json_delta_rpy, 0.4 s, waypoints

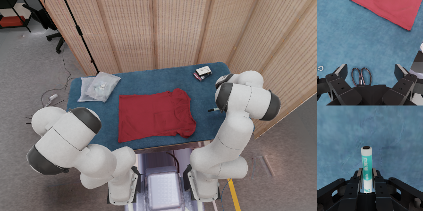R 449 -449 78, -3 21 -98, -98 -20 -1, 17. L 277 487 128, 19 -33 -92, -84 -55 3, 85. Camera -161 23 1167, 51 -1 -86, -3 -100 -1

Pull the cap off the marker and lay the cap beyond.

{"right": {"position": {"x": -3.8, "y": 29.5, "z": 38.1}, "rotation": {"roll": -0.1, "pitch": 0.3, "yaw": 0.1}, "grip": 0.00}, "left": {"position": {"x": 11.9, "y": -24.0, "z": 6.9}, "rotation": {"roll": 0.8, "pitch": 0.0, "yaw": -2.6}}}
